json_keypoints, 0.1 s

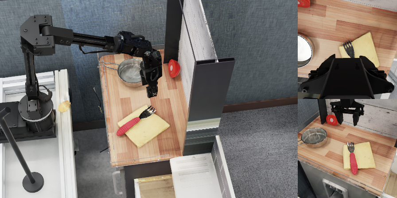R 320 16 124, 4 -5 -100, 20 -98 5, 41. Camera 228 -722 1176, 7 55 -83, 99 -12 0
{"arm": {"points": [315.3, 21.5, 243.4, 314.4, 45.8, 122.0, 326.5, -13.8, 125.3]}}

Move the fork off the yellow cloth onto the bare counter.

{"arm": {"points": [285.2, -9.1, 212.3, 274.5, 15.7, 91.6, 299.9, -38.3, 93.0]}}
